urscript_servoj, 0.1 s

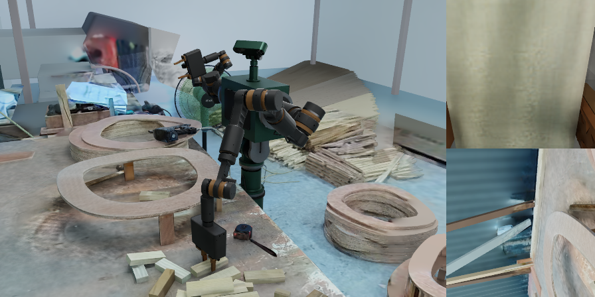R joints 159 10 111 144 109 -88 -33, 175 -491 466, 97 4 -26, -26 1 -97, 72. L joints -38 67 115 -85 -9 -41 29, 508 578 18, -1 1 -100, -17 99 1, 38. Base. Head 30 45. Camera 996 1621 841, -43 -83 -34, -89 46 0
servoj([2.7689, 0.1822, 1.9344, 2.5114, 1.9008, -1.5376, -0.5817]) # right
rq_move(0) # right
servoj([-0.6693, 1.1780, 2.0000, -1.4773, -0.1514, -0.7150, 0.5096]) # left
rq_move(120) # left
set_base([0.000, 0.000, 0.0000])
set_head([0.5239, 0.7833])

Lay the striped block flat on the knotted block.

servoj([-0.6839, 1.1798, 2.0038, -1.4883, -0.1514, -0.7242, 0.5101]) # left
rq_move(255) # left
set_base([0.000, 0.000, 0.0002])
